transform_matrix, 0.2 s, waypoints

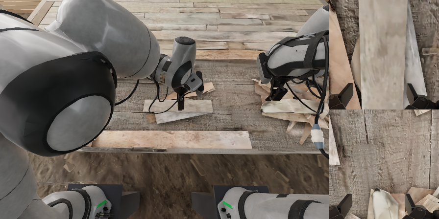R 451 -445 152, -1 -8 -100, 100 -9 0, 90. L 463 -76 23, -13 -4 -99, -99 2 13, 90. Camera 72 4 706, 46 0 -89, 1 -100 0
right matrix: 0.090 0.996 -0.006 0.451 0.993 -0.090 -0.077 -0.445 -0.078 0.001 -0.997 0.152; gripper: 0.090
left matrix: -0.018 -0.992 -0.126 0.463 -0.999 0.024 -0.044 -0.076 0.047 0.125 -0.991 0.023; gripper: 0.090

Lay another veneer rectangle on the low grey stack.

right matrix: 0.090 0.996 -0.007 0.451 0.993 -0.090 -0.077 -0.444 -0.077 0.000 -0.997 0.152; gripper: 0.089
left matrix: -0.023 -0.991 -0.129 0.460 -0.998 0.030 -0.049 -0.077 0.052 0.128 -0.990 0.009
